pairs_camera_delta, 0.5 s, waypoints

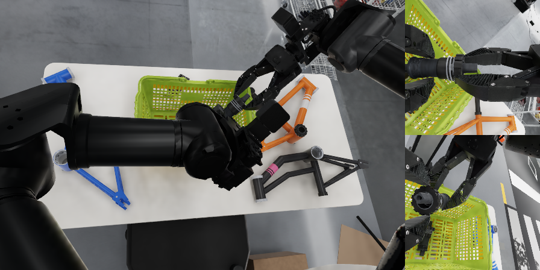R 104 -90 686, -71 65 27, -42 -70 58, 52. L 64 -54 701, 0 -43 90, 70 65 31, 33. Camera 894, 20 -34 -92

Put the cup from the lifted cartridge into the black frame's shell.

R: position x=+19 y=-19 z=-7 rotation rx=+0.1 ry=-0.1 rz=+0.0 grip=-18 | L: position x=-7 y=+7 z=+3 rotation rx=+0.2 ry=+0.1 rz=+0.1 grip=-15
